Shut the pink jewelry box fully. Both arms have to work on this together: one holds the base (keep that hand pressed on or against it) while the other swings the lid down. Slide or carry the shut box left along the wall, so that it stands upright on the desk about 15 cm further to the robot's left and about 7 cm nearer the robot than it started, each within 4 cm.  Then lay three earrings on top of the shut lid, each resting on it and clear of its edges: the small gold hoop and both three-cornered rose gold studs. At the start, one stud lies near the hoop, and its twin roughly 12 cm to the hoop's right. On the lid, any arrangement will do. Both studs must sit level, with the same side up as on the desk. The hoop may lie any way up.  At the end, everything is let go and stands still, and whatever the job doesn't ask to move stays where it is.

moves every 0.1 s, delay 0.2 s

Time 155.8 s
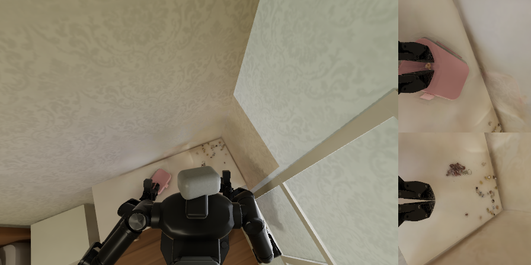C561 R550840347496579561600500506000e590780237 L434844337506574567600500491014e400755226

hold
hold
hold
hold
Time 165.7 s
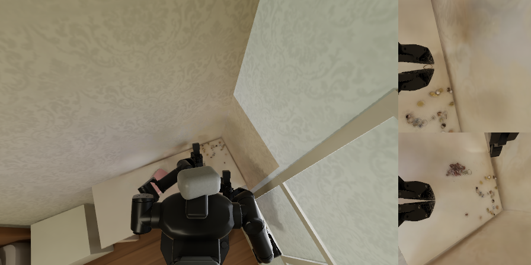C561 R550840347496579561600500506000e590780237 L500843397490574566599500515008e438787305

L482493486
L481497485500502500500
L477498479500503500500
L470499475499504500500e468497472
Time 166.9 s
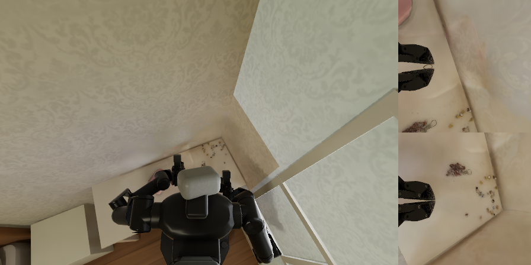C561 R550840347496579561600500506000e590780237 L474838374499574567600500502008e404781284

L481501484e482487483
L482501483500503500500e483485482
L477500480500504499500
L468502475499503501500
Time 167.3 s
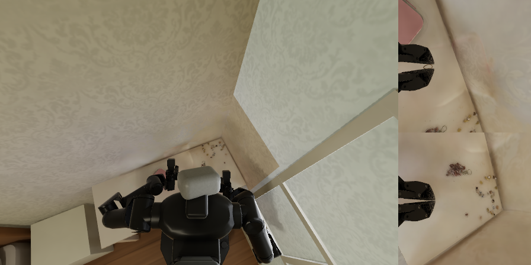C561 R550840347496579561600500506000e590780237 L465838367501574567600500498008e395773278

L480501484
L482502482500502501500
L478501479500503499500
L470504473499503500500
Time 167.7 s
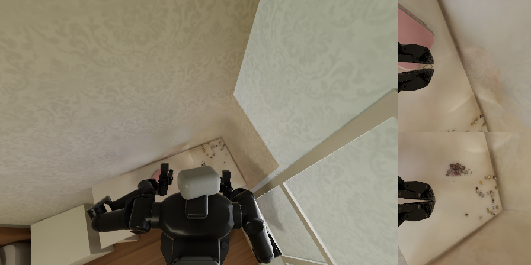C561 R550840347496579561600500506000e590780237 L457838360503574567600501495008e387765272

L480503483
L484506484
L484506485
L482509483
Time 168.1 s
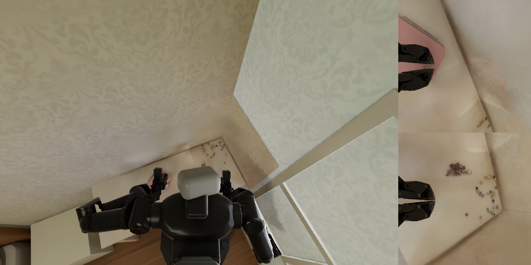C561 R550840347496579561600500506000e590780237 L448838353506574567600500492008e379750270

L485509485
L488508487
L493505491
L495506493
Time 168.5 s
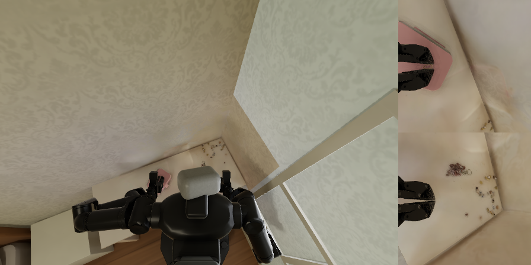C561 R550840347496579561600500506000e590780237 L442840348506574567600499492008e376744270

L496506495
L495507495
L496506495
L497506495
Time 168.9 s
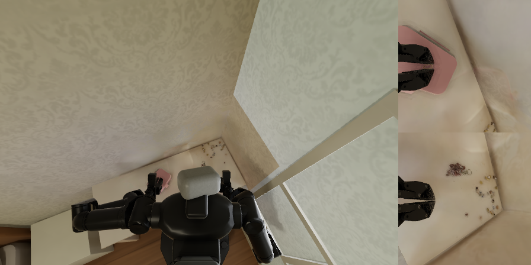C561 R550840347496579561600500506000e590780237 L440842346506574567600500492008e376742270

L498505496
L499505497
L500506498
L500505498
